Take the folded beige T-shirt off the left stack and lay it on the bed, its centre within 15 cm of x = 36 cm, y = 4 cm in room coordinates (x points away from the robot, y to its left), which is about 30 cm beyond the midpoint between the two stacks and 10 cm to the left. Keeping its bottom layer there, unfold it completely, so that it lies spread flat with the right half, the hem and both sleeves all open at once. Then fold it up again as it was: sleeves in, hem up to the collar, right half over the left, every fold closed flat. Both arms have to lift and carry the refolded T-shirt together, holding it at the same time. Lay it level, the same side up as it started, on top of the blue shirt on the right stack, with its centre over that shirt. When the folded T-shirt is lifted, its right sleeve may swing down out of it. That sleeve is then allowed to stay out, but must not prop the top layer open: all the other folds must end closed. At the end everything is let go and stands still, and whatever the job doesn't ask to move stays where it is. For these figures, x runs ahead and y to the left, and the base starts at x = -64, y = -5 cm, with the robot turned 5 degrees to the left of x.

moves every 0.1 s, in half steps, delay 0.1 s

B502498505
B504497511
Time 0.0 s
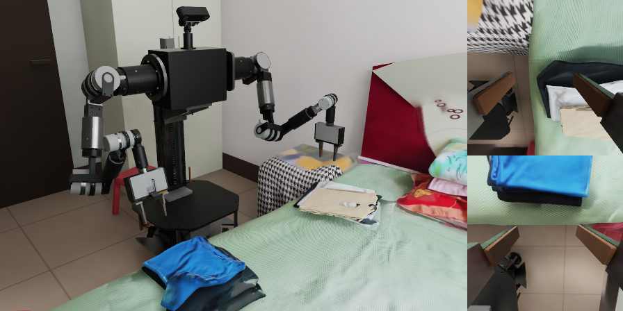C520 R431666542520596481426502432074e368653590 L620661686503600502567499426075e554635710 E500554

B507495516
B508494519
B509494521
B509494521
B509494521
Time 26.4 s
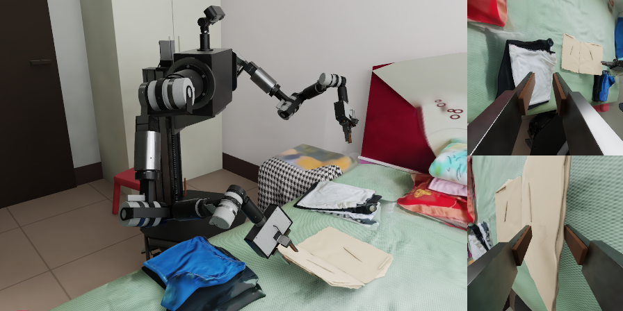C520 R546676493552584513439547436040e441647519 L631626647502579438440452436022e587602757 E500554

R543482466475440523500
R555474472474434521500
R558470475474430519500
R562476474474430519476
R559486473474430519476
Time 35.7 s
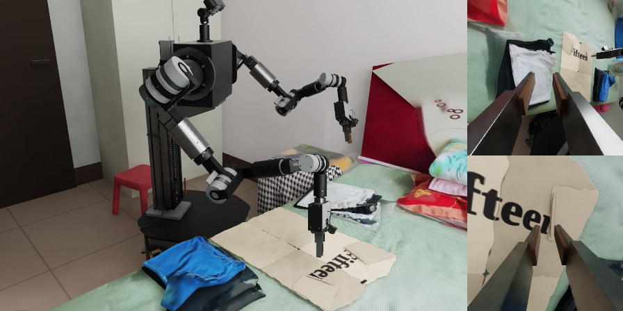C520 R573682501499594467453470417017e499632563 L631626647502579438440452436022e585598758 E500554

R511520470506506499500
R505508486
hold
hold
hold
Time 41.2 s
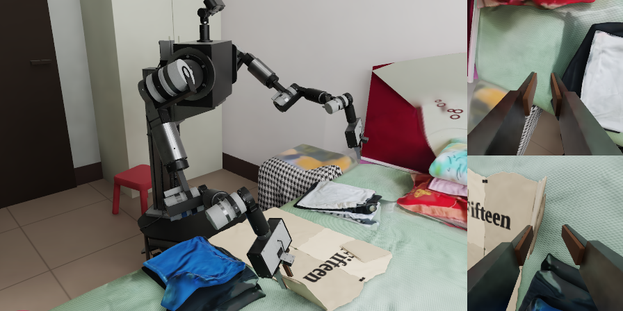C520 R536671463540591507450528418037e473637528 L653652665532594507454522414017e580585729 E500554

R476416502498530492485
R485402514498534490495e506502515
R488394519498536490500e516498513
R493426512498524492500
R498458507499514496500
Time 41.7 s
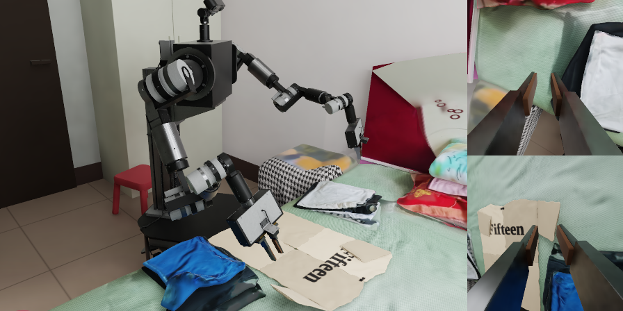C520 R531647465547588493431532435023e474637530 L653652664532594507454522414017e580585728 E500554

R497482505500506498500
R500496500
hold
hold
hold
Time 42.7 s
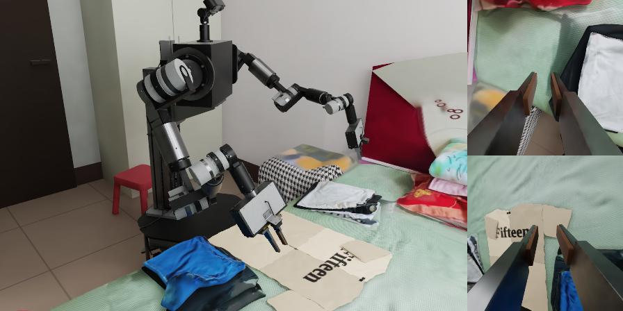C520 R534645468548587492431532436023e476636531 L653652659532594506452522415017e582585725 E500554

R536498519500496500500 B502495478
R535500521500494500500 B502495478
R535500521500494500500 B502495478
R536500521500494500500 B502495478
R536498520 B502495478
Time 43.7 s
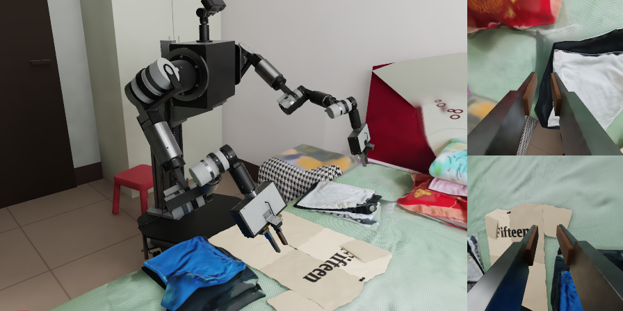C520 R534645467548587492430533436023e472634532 L651652638533594503444522420017e587585710 E500554

R536500521500494500500 B502496478
R536498520500494500500 B502495478
R536498520500494500500 B502495478
R534500520 B502495478
R535500520500496500500 B502495478
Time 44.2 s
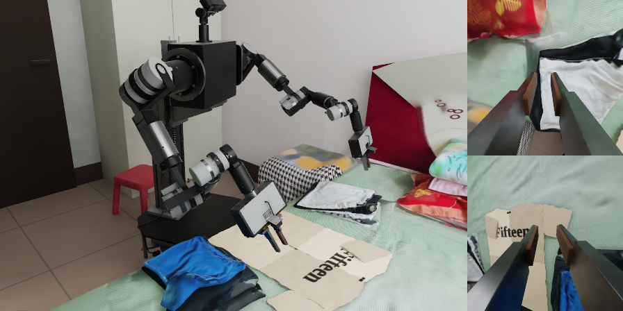C520 R534645467548587492430533436023e470632532 L649652625533594501440522423017e589585701 E500554

R538498521500494500500 B502495478
R536498521500494500500 B503495478
R536498521500494500500 B503496478
R536500520 B503496478
R535500521500496500500 B502496478
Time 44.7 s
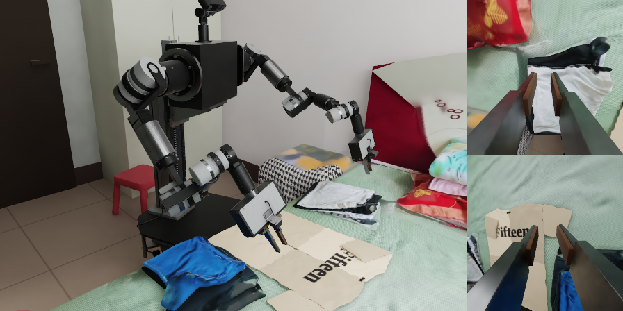C520 R534645467548587492430532436023e468631533 L647652615533594500436522426017e590585693 E500554

R535498520500494500500e509494500 B502495478
R537498519500494500500e509494500 B502495478
R534500518500494500500 B502495478
R536498519 B502495478
R537498521500496500500 B502495478
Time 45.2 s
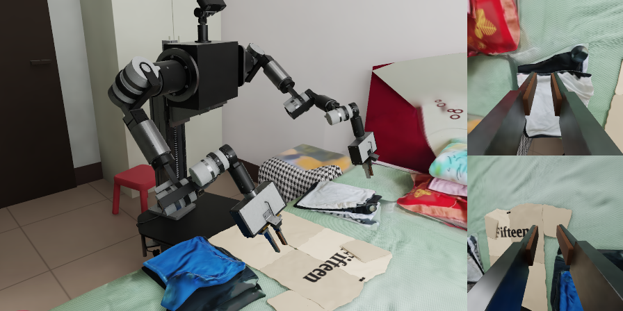C520 R534645467548587492430532436023e465629532 L644652604533594498433522429017e591585685 E500554

R535500521500494500500 B503495478
R535500521500494500500 B503495478
R536498521501494502500 B503496478
R536498520501496502500 B502496478
R536498520500496500500 B502496478
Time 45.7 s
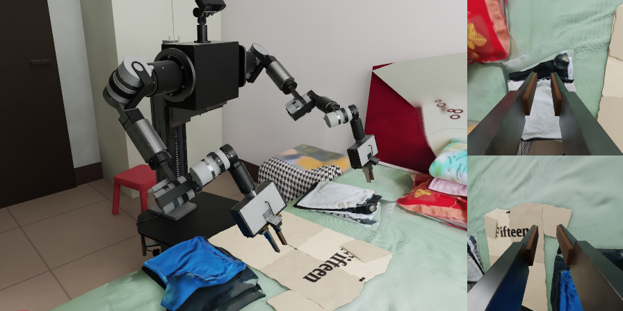C520 R534645468547588492430532436023e463627533 L641652594533594496429522433017e592585677 E500554

R535498521500494500500 B502495478
R536498519500494500500 B503495478
R537500519500496500500 B503495478
R535500520500496500500 B503495478
R536498521502494499500 B502495478
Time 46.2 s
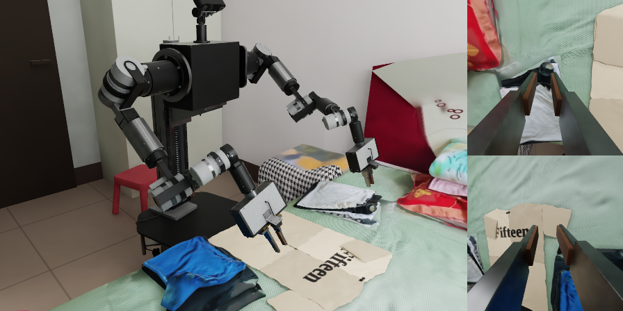C520 R534645467547588492430532436023e461625533 L637652583533594495426522436017e592585669 E500554

R537498521502494499500 B502495478
R535498521500494500500 B502496478
R535498521 B503496478
R534498519500496500500 B503496478
R536500520500494500500 B503495478
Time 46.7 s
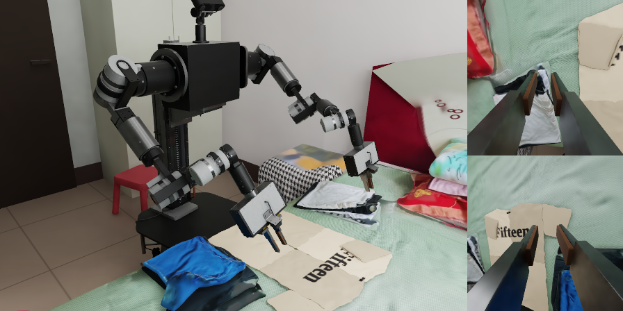C520 R534645468548588493430533436023e459623534 L632652573532594493423522440017e592585661 E500554

R536500520500494500500 B502495478
R535498521500494500500 B502495478
R535498521 B502496478
R537498519500496500500 B503496478
R537498521500494500500 B503496478
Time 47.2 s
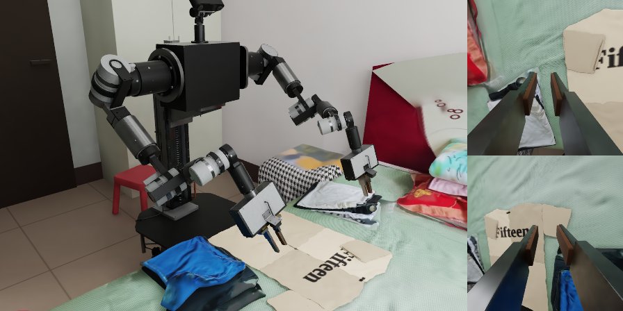C520 R533645468548588492430533436023e456620534 L627652563532594492420522444017e591585652 E500554

R536498519500494500500 B503495478
R536500519500494500500 B503495478
R536500522 B503495478
R536498521500496500500 B502495478
R535498519500494500500 B502496478
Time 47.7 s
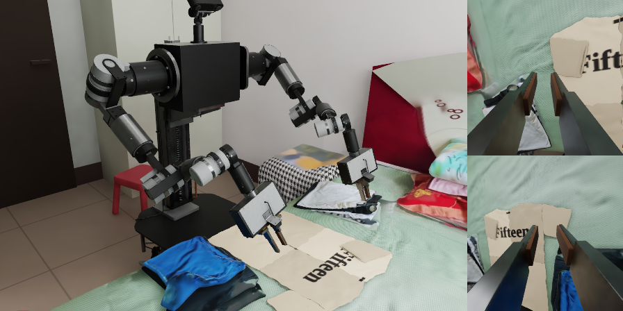C520 R534645467548588492430533436023e454617534 L622652553531594490417522448017e591585644 E500554

R535498519500494500500 B502496478
R537498520500494500500 B503496478
R535498521500494500500 B503496478
R536498521 B503495478
R536498520500496500500 B503495478
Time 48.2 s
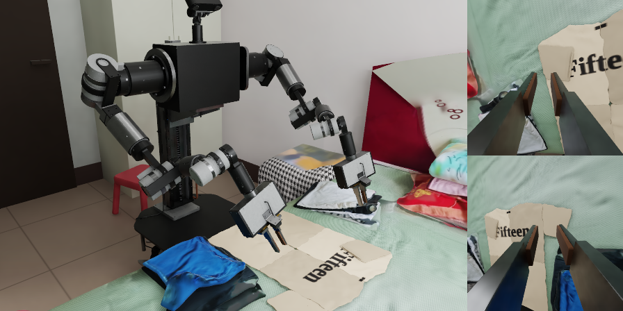C520 R533645468548588492430533436023e451614534 L616652543531594488415522452017e589585636 E500554

R536498520500494500500e508490497 B503495478
R536500520500494500500e508490497 B503496478
R535500518500494500500 B503496478
R535498521 B502496478
R519498511 B502497484
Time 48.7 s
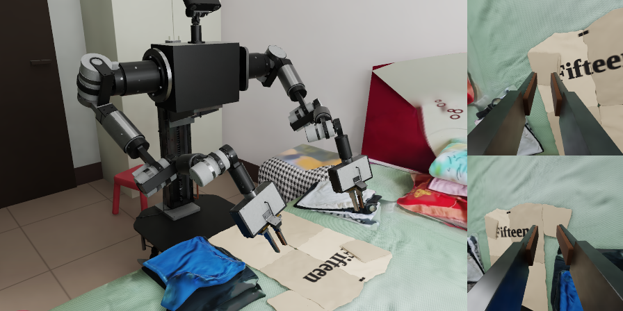C520 R533645467548587492430533436023e448611533 L609652534530594487413522457017e588585629 E500554

R503498503 B502497490
B501498494
hold
hold
hold
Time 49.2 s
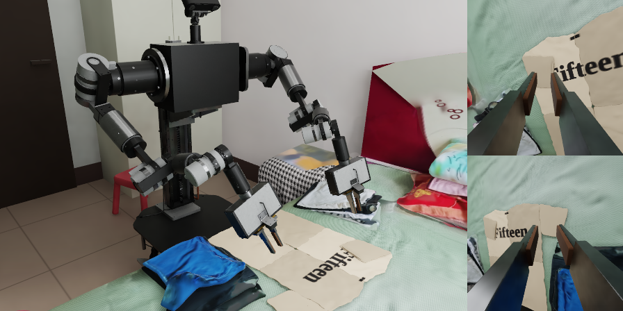C520 R530645466548587491429533438023e446612533 L607652531530594486412522458017e587586625 E500554

hold
R500514500e500512500 L500512500e502516501
R500528500e500526500 L500526500e502530501
R500534500e500534500 L500536500e502536501
R502534501e498534499 L500536500e502536501
R500534500e501538498 L499532502e504540501
R500536500e503540500 L500534500e504542501
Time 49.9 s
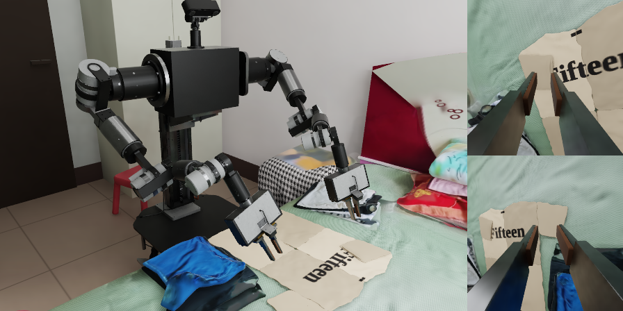C520 R530653466548588491429533438023e445618533 L607659531530594486412522458017e586592625 E500554

R500536500e502536501 L500536500e503538500
R500536500e500534500 L500536500e502536501
R499532502e504538498 L500534500e504538501
R500534500e504540498 L500534500e504540501
R501536498e501536498 L500534500e503538500
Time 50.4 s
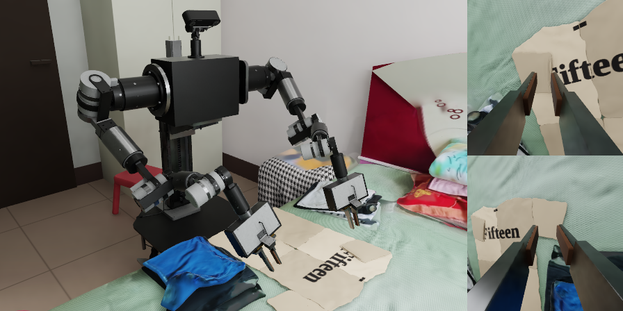C520 R530661466548587491429533438023e445627533 L607668531530594486412522458017e587601625 E500554

R500536500e501534498 L501536498e500536500
R499534502e503540500 L499534502e506538499
R500536500e504542498 L500534500e506542499
R501534498e503538500 L501534498e503538500
R503522500e500522500 L500524500e500524500
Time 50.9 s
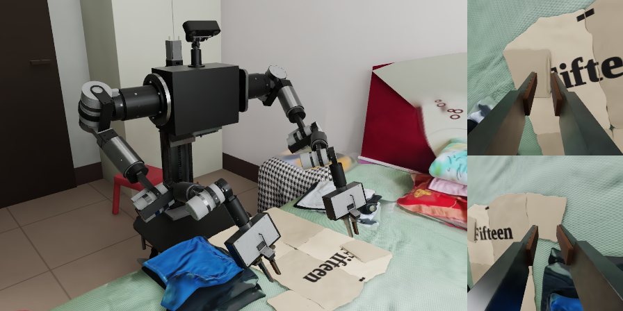C520 R530670466548587491429533438023e445635533 L607677531530594486412522458017e587609625 E500554

R502512501e500510500 L500512500e500512500
R499506502e500506500 L500506500e500506500
R499506502e500506500 L500504500e500506500
R500506500e501506498 L500506500e502508501
R500506500e501508498 L500506500e503508500
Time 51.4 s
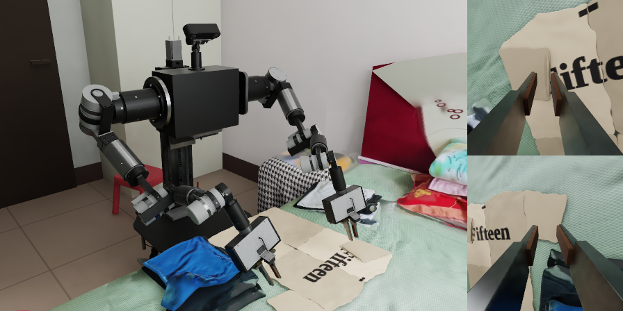C520 R530672466548587491429533438023e445638533 L607679531530594486412522458017e587612625 E500554

R500506500e503508500 L500506500e503508500
R500506500e503510500 L500506500e504510501
R500506500e504512498 L498506499e506512499
R500506500e504512498 L498506499e506512499
R501508498e500508500 L500508500e502510501
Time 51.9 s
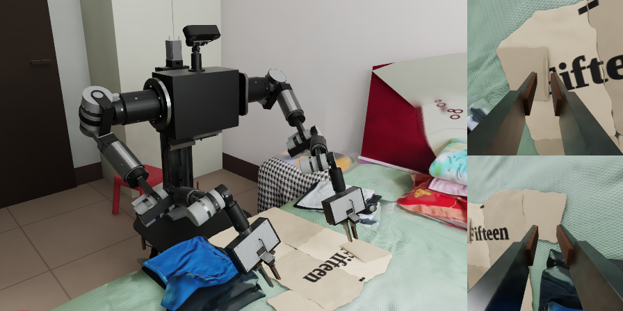C520 R530673466548587491429533438023e445639533 L607680531530594486412522458017e587613625 E500554

R500506500e500504500 L500504500e502506501
R500506500e500506500 L502506501e502506501
Re500506500 Le502506501
Re503504500 Le503504500
Re503504500 Le501504498
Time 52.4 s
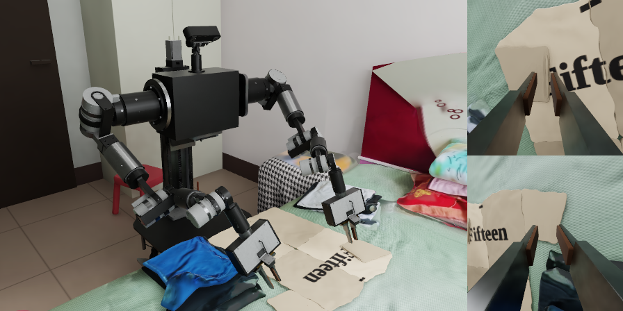C520 R530674466548587491429533438023e445640533 L607681531530594486412522458017e587614625 E500554

Re501504498 Le501504498
Re501504498 Le503504500
hold
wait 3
L499514502498498499500
L498526506498496499500
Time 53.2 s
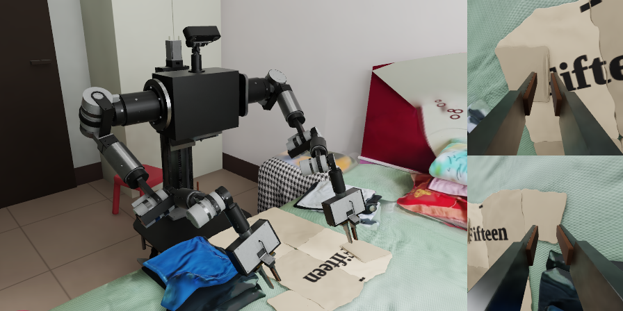C520 R530674466548587491429533438023e445640533 L607682531531594486412522458017e586615626 E500554

L501546508500494500500
L502562507499494502500
L505550504
L508536499
L505520497
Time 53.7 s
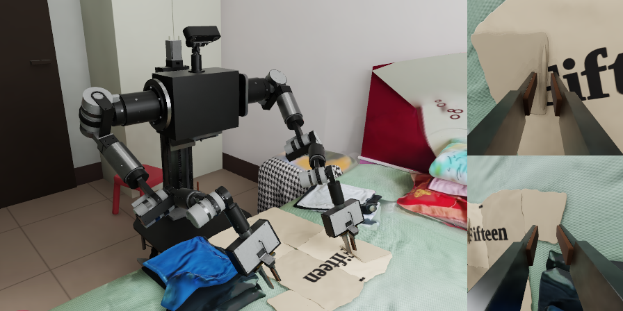C520 R530674466548587491429533438023e445640533 L608694532530594486414521454017e585619627 E500554

L503508500
L500504500
hold
L500502500500500500483
L500502500500500500483
